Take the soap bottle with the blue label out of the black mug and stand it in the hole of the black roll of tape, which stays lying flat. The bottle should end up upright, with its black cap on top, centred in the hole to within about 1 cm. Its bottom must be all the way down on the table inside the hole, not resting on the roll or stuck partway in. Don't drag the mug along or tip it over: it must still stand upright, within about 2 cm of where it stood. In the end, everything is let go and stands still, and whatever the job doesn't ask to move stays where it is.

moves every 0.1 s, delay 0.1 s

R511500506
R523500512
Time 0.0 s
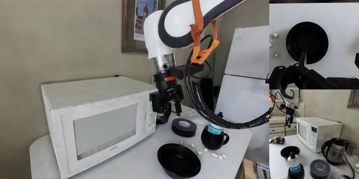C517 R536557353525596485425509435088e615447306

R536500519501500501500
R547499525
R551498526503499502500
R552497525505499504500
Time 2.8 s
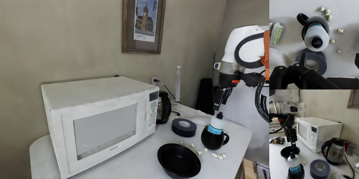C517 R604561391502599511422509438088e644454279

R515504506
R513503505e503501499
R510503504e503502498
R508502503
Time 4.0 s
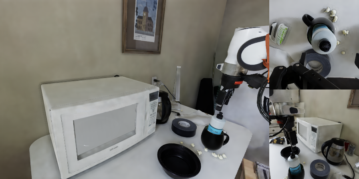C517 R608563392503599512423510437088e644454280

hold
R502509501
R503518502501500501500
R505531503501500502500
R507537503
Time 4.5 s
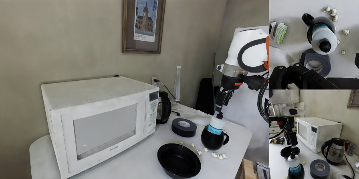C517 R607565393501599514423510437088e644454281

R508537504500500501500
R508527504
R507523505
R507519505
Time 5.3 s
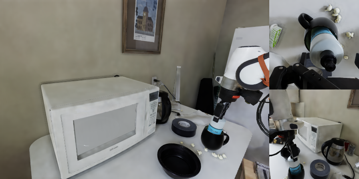C517 R608578394499599515423508437088e640450291

R506513504
R506513503
R506511503
R505509502
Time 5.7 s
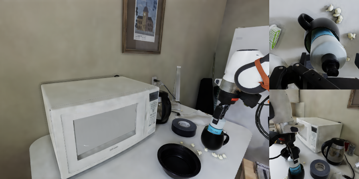C517 R608582394499599515423509437088e638449294

R505506502e499499509
R505504502e501499506
R504502502
R501501502
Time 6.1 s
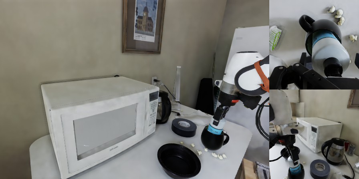C517 R610583395500599514423509436088e638449296

hold
hold
hold
R501500502
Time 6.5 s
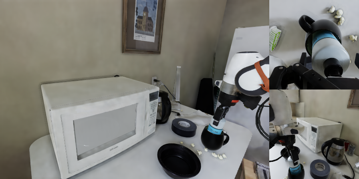C517 R609583394499599514423509437088e638449296

R501500502
R501500502
hold
hold
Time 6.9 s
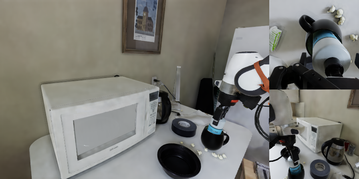C517 R609583395500599514423509437088e638449297

hold
hold
hold
hold
R500500499500500500460
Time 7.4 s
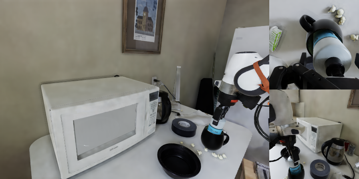C517 R610583395500599514423509437088e638449297

R500500499500500500460
R500500499500500500460
R500500499499500500460
R500500499499500500460
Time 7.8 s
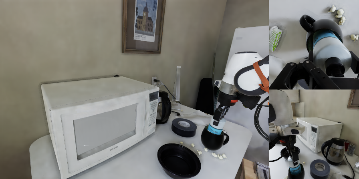C517 R610583395500599514423509437064e638449297

R500500499499500500460
R500500499500500500460
R500500499500500500460
hold
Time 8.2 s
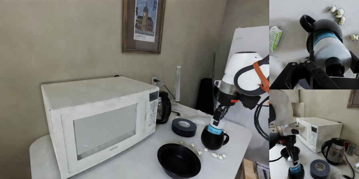C517 R610583395500599514423509437062e638449297

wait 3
R500490499498500500490
R500481499
R500465499
R498452500
R495439499
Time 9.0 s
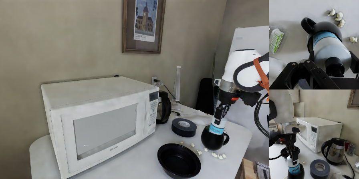C517 R611579395503599511423509437062e640450293

R493433496501500503490
R493431494502499503490
R493432492502499503490
R487442506502498503490
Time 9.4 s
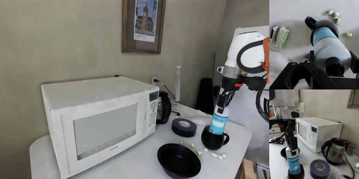C517 R611564394503599510422509438062e646454283

R481452519502498503490
R475469533499497503490
R473482542496497502490
R473492546493498501490
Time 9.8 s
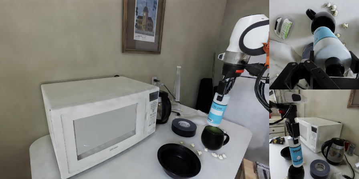C517 R607550397500599512421508439062e648455281

R475500551492498500490
R475504554492498499490
R476506554493498499490
R476509554494498499490
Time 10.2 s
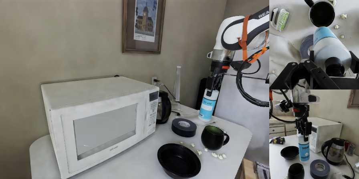C517 R599550410499600505422502438062e639450298

R476512553495498500490
R477514551496498500490
R478520550
R479524548
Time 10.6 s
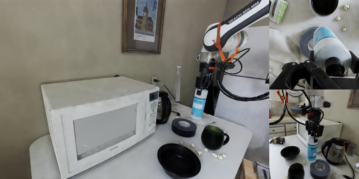C517 R594554422499600500422499438062e628448313

R480527545
R485522536
R489521529
R491520523
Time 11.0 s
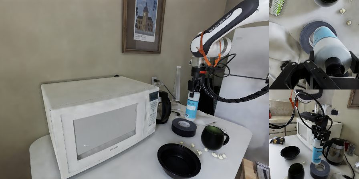C517 R590561429500600498422499438062e618449323

R492518519503499502490
R493516516503499502490
R494514514502498502490
R494512513502498502490
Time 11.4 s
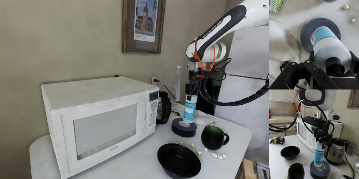C517 R589566432501600498422500438062e614450327

R494511513502498502490
R494510514503498502490
R494510513503499502490
R495509513503499502490
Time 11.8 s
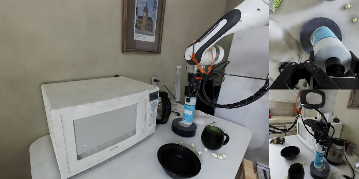C517 R588570433501600498422500438062e612451329

R495506511503499502490
R495503511502498502490
R495501510502498502490
R495500510502498502490
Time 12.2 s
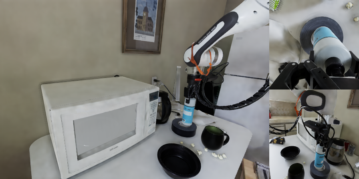C517 R588571433501600498422500438062e611451330

R495500509502498502490
R496500508502499502490
R496500508502499502490
R498501506
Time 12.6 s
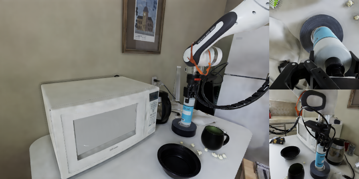C517 R587571435500600499422499437062e610452331

R499501503
hold
hold
hold
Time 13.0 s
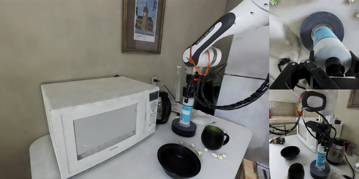C517 R587572436499600500423499437062e610452331

hold
R500502500
R500505501
R500507501500500499490
R500510501
R500511501
R499510501
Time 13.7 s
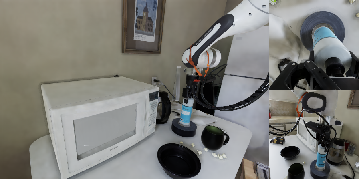C517 R587573436499600500423500437062e609452332

R499510500
R498510500
R498509499
R498510499
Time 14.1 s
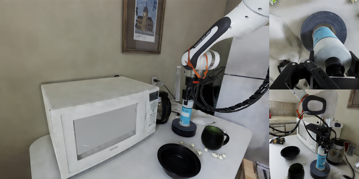C517 R587576437500600500423500437062e607453334

R498511498
R498510498
R499510498
R499511497
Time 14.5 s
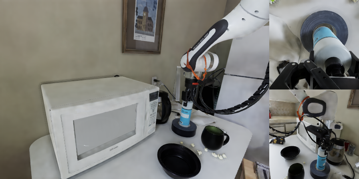C517 R587578437500600500423500437062e606454335

R499510497
R499511497
R499511496
R499511496
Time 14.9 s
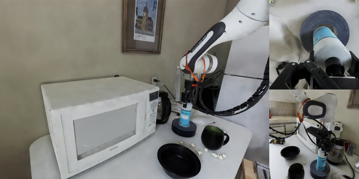C517 R587581438500600500423501437062e605455336

R500511496
R500511495
R500510495
R499511495
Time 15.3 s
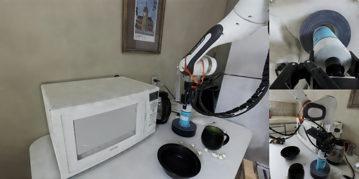C517 R587583438501600500423501437062e604455337

R499511495
R499511495
R500508495
R500505496
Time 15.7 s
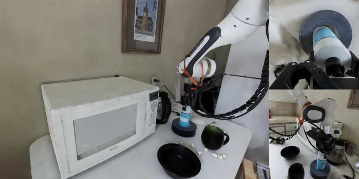C517 R587586438501600500423501437062e603456338

R500503496
R500500500
hold
hold
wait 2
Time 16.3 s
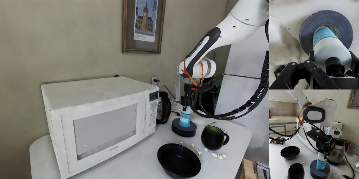C517 R587586438500600500423500437062e603456339

hold
hold
hold
hold
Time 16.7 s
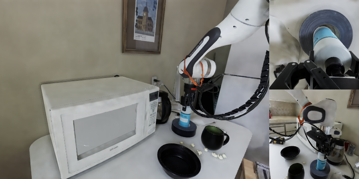C517 R587586438500600500423500437062e603456339

hold
R500500499500500499526
R500500499500500499526
R500500499500500499526
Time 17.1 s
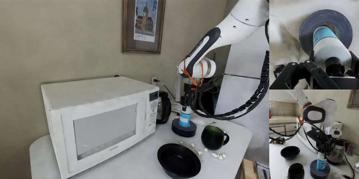C517 R587586438500600500423500437069e603456339

R501500499500500499519
R501500499500500499510
hold
hold
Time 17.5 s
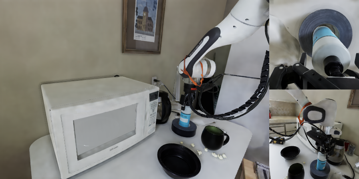C517 R587586438500600500423500436088e603456339

hold
hold
hold
hold
hold
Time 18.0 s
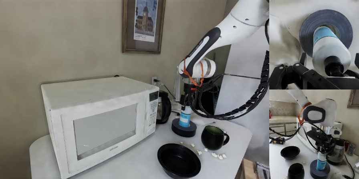C517 R587586438501600500423501436088e603456339

R500478498
R500455498
R499433498
R499418496
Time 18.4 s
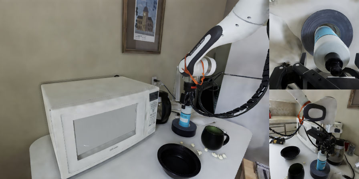C517 R587581439502600501423503436088e605455337

R500436495
R501461493
R502485493
R501499494
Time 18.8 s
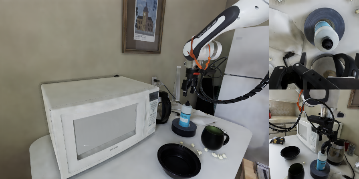C517 R587563439500600502423502437088e612451330

R501504495
R501504496
R501503497
R501502499
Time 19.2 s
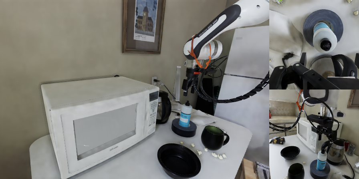C517 R587563438500600501423501436088e612451329

hold
hold
hold
hold
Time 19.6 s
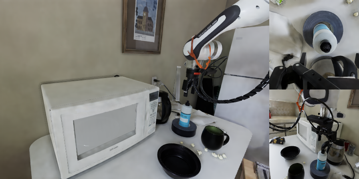C517 R587563437501600500423501437088e612451329

hold
hold
hold
hold
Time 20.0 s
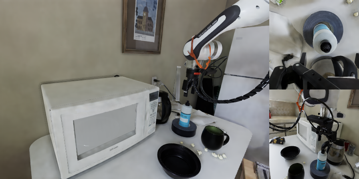C517 R587563437501600500423501437088e612451329

hold
hold
hold
hold
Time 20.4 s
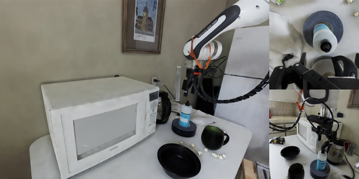C517 R587563437501600501423501437088e612451329

hold
hold
hold
hold
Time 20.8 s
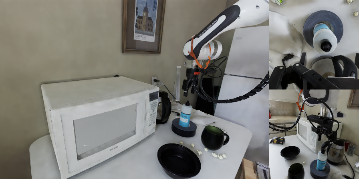C517 R587563438501600501423501437088e612451329

done
